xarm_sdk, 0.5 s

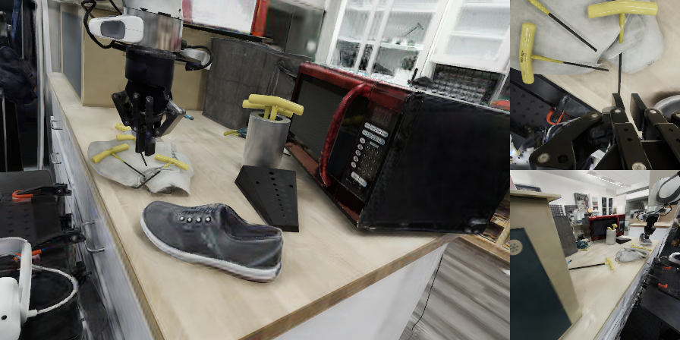R 321 -146 106, -1 1 -100, 57 -82 -1, 15. Camera 144 -657 307, 61 70 -38, 79 -59 18
arm.set_servo_cartesian([320.9, -146.4, 105.7, -179.2, 0.0, 34.7])
arm.set_gripper_position(148)

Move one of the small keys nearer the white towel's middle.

arm.set_servo_cartesian([315.4, -151.3, 102.5, -180.2, 0.0, 36.2])
arm.set_gripper_position(150)
